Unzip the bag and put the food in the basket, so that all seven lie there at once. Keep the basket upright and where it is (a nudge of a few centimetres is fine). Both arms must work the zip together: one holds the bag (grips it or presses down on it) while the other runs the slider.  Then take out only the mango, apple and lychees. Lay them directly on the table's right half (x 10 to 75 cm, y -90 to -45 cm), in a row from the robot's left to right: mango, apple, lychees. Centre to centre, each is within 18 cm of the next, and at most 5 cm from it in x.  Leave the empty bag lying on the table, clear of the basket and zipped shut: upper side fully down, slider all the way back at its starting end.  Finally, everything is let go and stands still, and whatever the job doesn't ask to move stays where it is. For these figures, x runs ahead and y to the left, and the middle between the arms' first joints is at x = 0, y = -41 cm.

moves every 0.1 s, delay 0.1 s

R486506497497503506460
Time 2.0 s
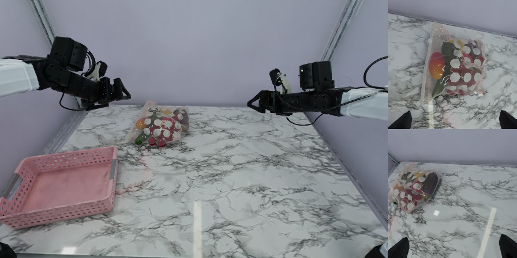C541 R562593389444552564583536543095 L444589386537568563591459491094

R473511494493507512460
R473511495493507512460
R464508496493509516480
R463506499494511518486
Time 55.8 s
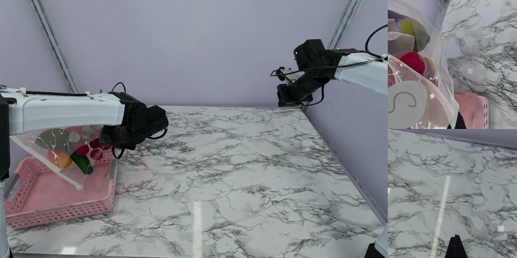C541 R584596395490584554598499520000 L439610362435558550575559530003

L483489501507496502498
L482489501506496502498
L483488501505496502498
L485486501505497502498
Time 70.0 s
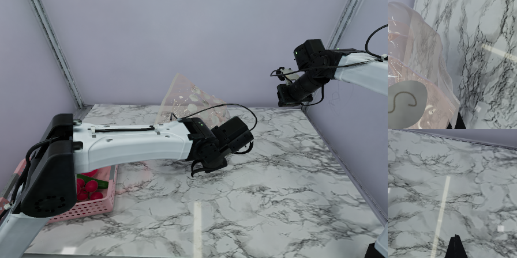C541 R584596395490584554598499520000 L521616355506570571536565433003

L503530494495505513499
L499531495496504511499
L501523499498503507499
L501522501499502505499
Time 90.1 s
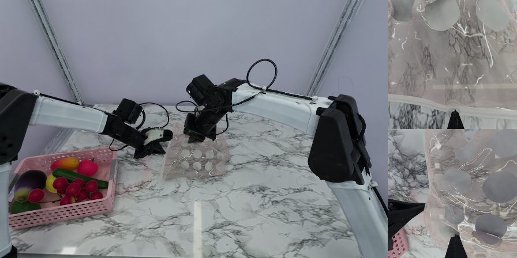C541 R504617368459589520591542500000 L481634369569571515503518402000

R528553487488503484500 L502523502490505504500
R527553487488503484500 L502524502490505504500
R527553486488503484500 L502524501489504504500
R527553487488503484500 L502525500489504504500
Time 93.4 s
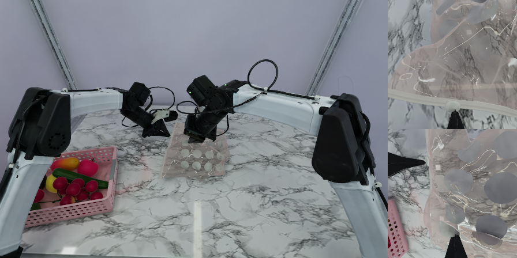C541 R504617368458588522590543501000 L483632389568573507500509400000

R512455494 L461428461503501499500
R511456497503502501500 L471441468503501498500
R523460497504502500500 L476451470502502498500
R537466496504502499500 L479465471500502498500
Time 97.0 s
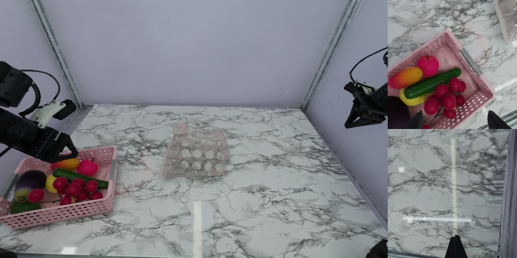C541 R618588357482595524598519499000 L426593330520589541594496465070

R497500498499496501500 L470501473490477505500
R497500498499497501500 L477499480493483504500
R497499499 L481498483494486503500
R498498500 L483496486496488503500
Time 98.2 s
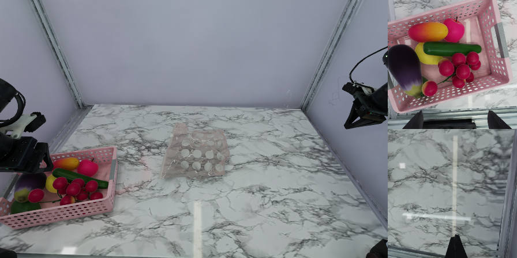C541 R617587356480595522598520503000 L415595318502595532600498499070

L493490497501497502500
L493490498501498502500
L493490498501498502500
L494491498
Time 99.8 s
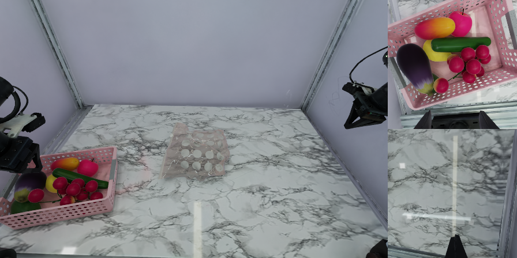C541 R617587356480595522598520503000 L411596319499597525599505488052

L506513511493529501500
L506513512493529500500
L506513513493529500500
L506513513493529500500
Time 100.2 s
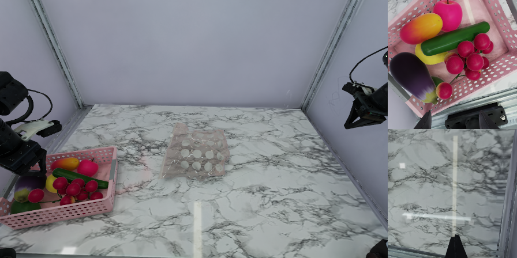C541 R617587356480595522598520503000 L410601321500599514593505463052

L505513512493528500500
L505511511494525500500
L505510509495521499500
L505509508496519499500
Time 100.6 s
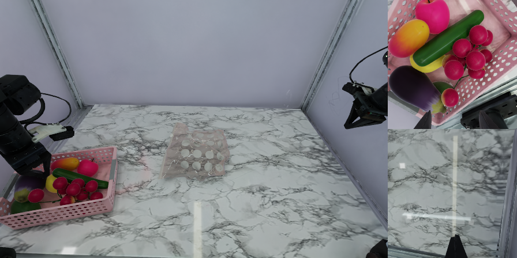C541 R617587356480595522598520503000 L410604324500600505581503442052

L504508507496518499500
L504508508496517500500
L504508507496515500500
L504506505497511500500
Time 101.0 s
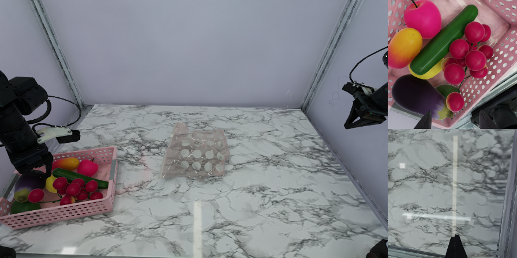C541 R617587356480595522598520503000 L410607326499600500571500429052

L503504503499507499500
L503501502500504499500
L503501502500503499500
L504501502
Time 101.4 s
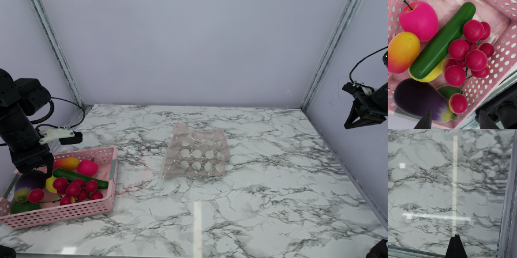C541 R617587356480595522598520503000 L410608326499600499568500427052

L503501502
L503501501
L503501501
L503501501
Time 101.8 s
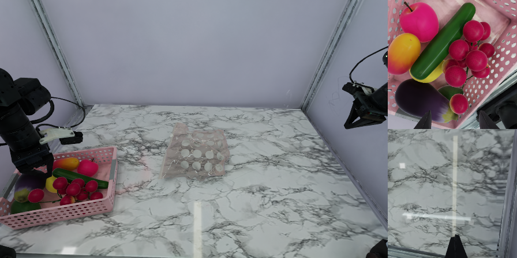C541 R617587356480595522598520503000 L410607326499600499567500426052

L502501500
L502501500
L502500500
L502500499
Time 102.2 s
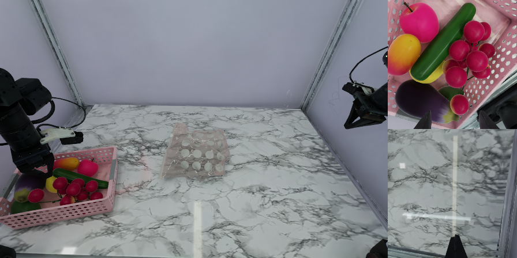C541 R617587356480595522598520503000 L410608327499600499567499425052

L502500499
L502500499
hold
hold
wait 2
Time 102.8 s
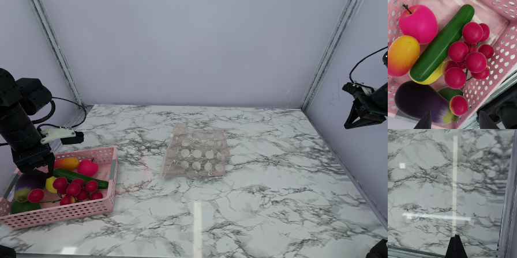C541 R617587356480595522598520503000 L410608327500600499566499425052

hold
L501511499500503500500
L502523500500506500500
L502532499499508500500
L501536497499508500500
L500526499500506500500
L500524500500503500500
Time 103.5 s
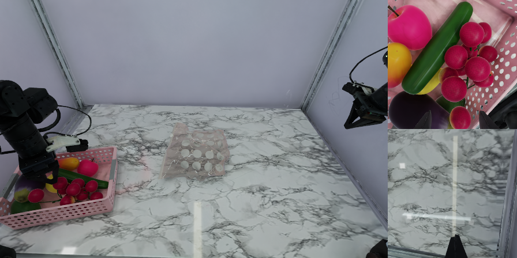C541 R617587356480595522598520503000 L411616326500600498561499421052

L500521501
L500523498
L500519497
L500517496
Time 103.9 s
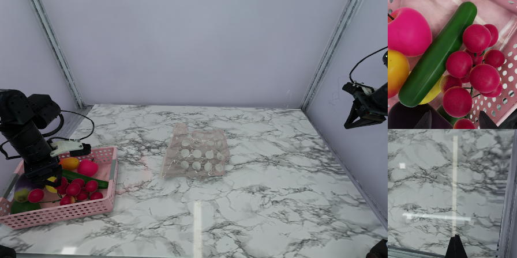C541 R617587356480595522598520503000 L411620327500600500560500420052

L500516496
L500518495
L499519494
L499519494
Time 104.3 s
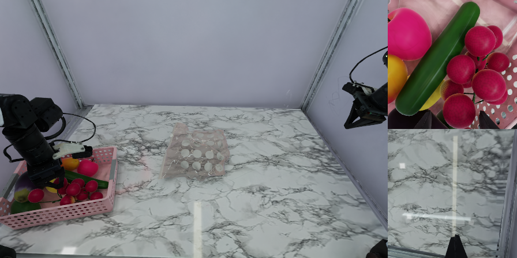C541 R617587356480595522598520503000 L411622328500600501560500420052

L499516494
L499513494
L499510494
L499509493
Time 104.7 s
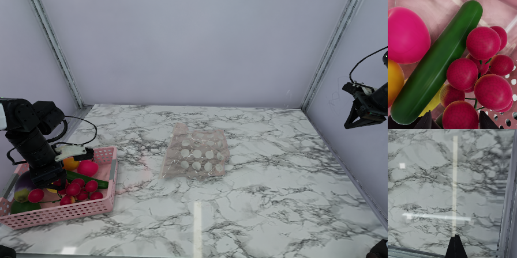C541 R617587356480595522598520503000 L411624328500600501560501420052

L499509492497501500500
L499509492497501500500
L499508493497500500500
L499504496
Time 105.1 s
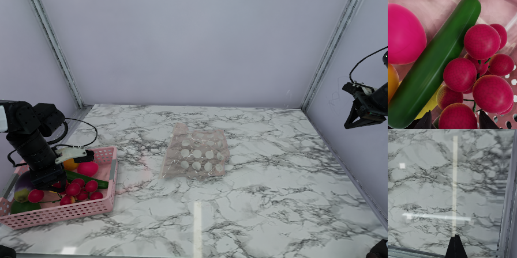C541 R617587356480595522598520503000 L411625327500600500560499420052

L499502499
hold
L500500500500500500495
L499500500500500500495
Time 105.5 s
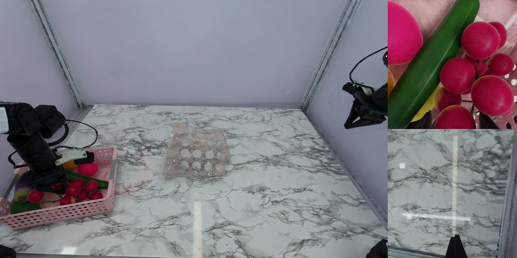C541 R617587356480595522598520503000 L411626326500600499560499420051

L499500499500500500490
L499500499500500500490
L500500499500500500490
L500499500500500500490
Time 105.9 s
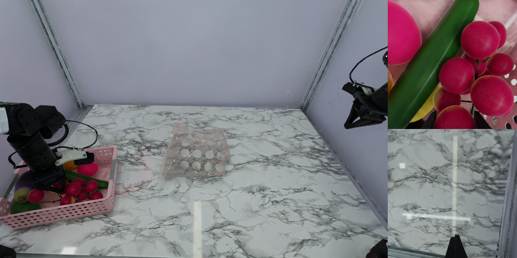C541 R617587356480595522598520503000 L411626326500600498559499420039

L500499500500500500490
L500499500500500500490
L500499501500500500490
L500499501500500500490
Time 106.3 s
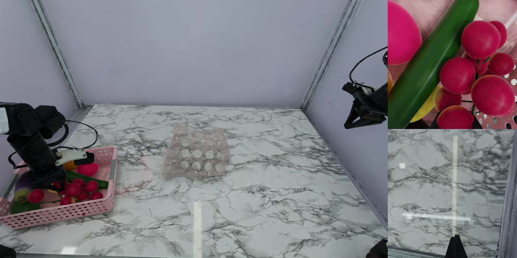C541 R617587356480595522598520503000 L411626326500600498559499420026

L500499501500500500490
L500499501500500500495
L500499501500500500495
L500492502501500500495
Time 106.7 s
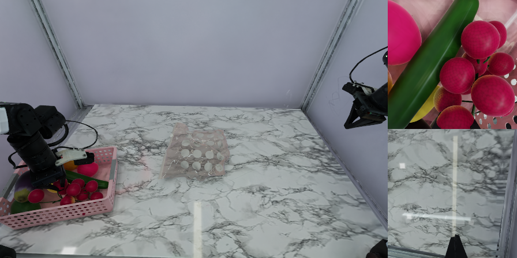C541 R617587356480595522598520503000 L411626326500600498559499420024

L500484502501500500505
L500475502
L500466502502500500500
L500457501504500500500
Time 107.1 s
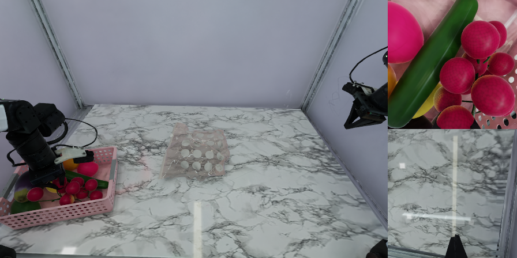C541 R617587356480595522598520503000 L411624327500600499559499420024

L500452498505500500500
L500447496506500500500
L499446495506500500500
L499447493505500500500
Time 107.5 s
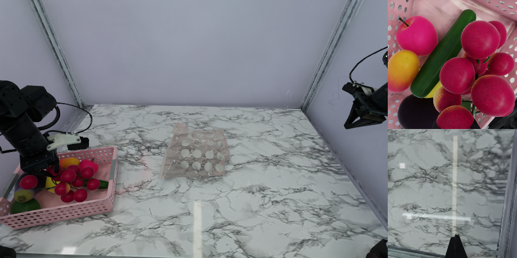C541 R617587356480595522598520503000 L411611329501600505559503420024

L499449493504500500500
L499463492
L499477492
L499489491
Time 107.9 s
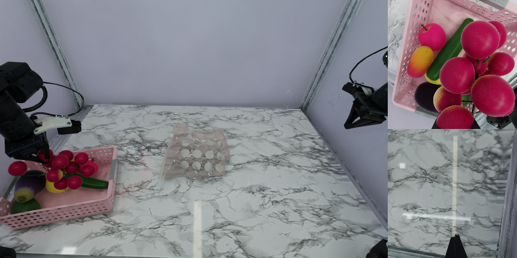C541 R617587356480595522598520503000 L411599329501600510559507420024

L499492494
L499492497
L499492499
L500493500
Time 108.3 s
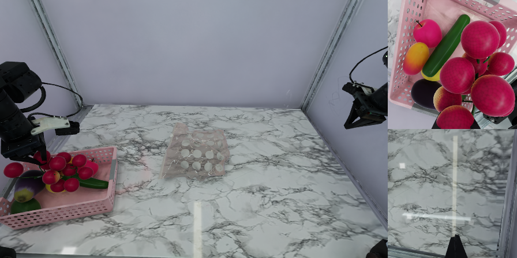C541 R617587356480595522598520503000 L411598327501600508559506419024

L500496500
hold
hold
hold
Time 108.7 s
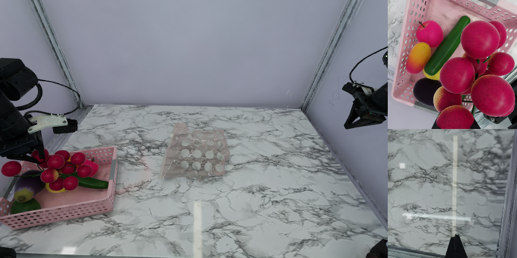C541 R617587356480595522598520503000 L411596327501600509559507420024

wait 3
L515500500498494497500
L530500498495489493500
L534499498495487492500
L541500497493484489500
L543500495492481488500
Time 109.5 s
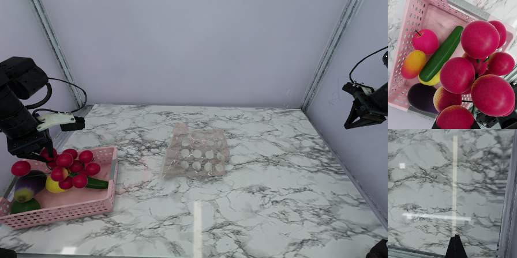C541 R617587356480595522598520503000 L418596327504600508563503423024

L539500495492482489500
L543500495491481488500
L545500495491479487500
L541499495492482488500
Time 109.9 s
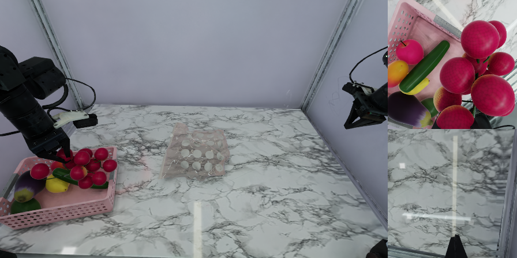C541 R617587356480595522598520503000 L431596326514599503575492434024

L544499495491481488500
L546498497491479487500
L543498500493482488500
L546499501493481487500
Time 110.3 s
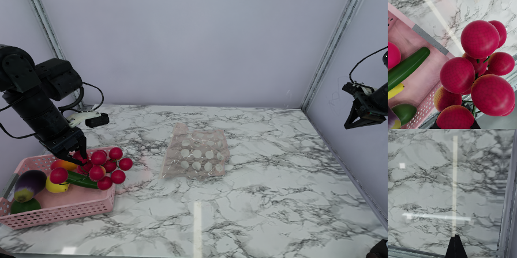C541 R617587356480595522598520503000 L441595324522598499581481445024

L549498502493480486500
L545498503494482487500
L549499503494482487500
L551499503494481486500
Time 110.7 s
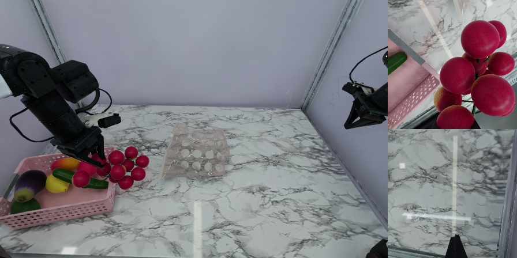C541 R617587356480595522598520503000 L452595322531595497586471459024

L549500503494482487500
L551502502494483487500
L552506502493482487500
L550508501493484488500
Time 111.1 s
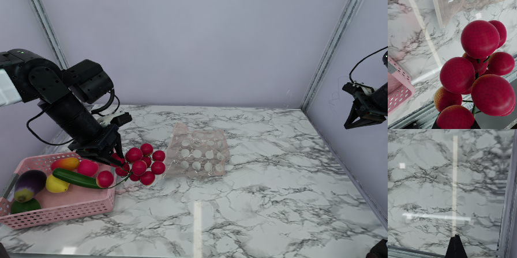C541 R617587356480595522598520503000 L465594322540592499588461473024

L552512500493485489500
L552515500493485490500
L553516500493486490500
L554517500493486490500
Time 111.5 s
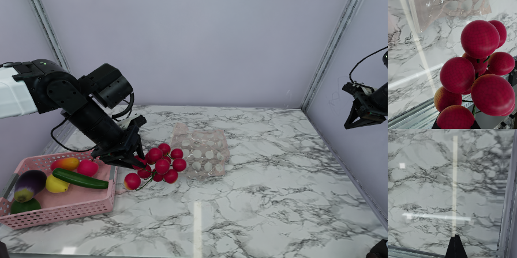C541 R617587356480595522598520503000 L479596321548588500587453486024

L553517501494486490500
L554518501494486490500
L541515502496489492500
L541515503497488492500
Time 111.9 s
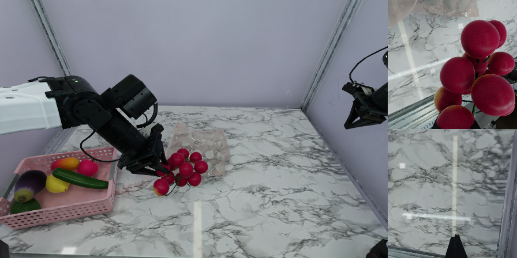C541 R617587356480595522598520503000 L493599319554584500584446497024

L542516503497487492500
L549518501497487492500
L539517502498490494500
L540517503498489493500
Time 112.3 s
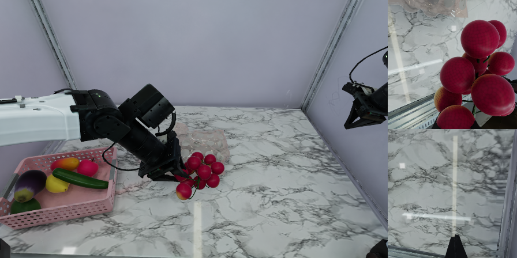C541 R617587356480595522598520503000 L504603318559581501581441507024

L542513505498488492500
L549513504498487491500
L541511503499489492500
L544507505500489491500
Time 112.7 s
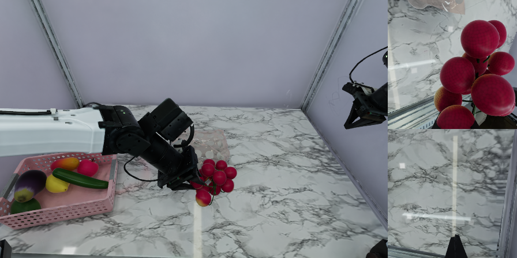C541 R617587356480595522598520503000 L514609317560580503578440516024

L548499507501488489500
L556499506501487487500
L547499505501489489500
L546500504500489489500
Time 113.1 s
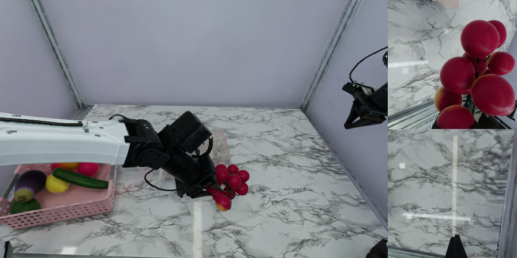C541 R617587356480595522598520503000 L525613316563577506574437524024

L547498506500488488500
L555498506500486487500
L546498504500489488500
L546499503500489489500
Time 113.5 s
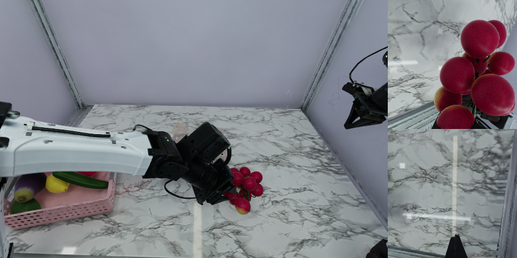C541 R617587356480595522598520503000 L536616316567574509569434532024

L547498504500488488500
L555497505500487487500
L544498503500489488500
L543500501499489489500
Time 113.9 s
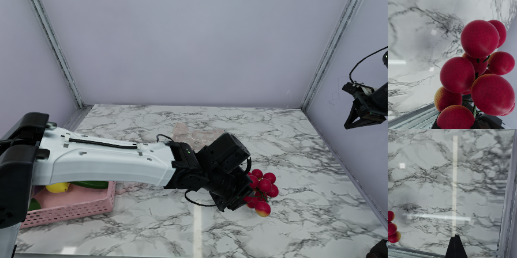C541 R617588356480595522598520503000 L550620315570570513561431539024

L544500503499488488500
L553499504499486487500
L554507502499487487500
L548514501499489489500
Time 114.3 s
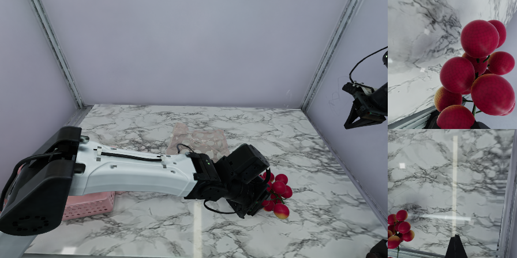C541 R617588356480595522598520503000 L562623315572567518553429546024

L538512503500490491500
L529512506501492492500
L523508508502494492500
L519506507503495492500
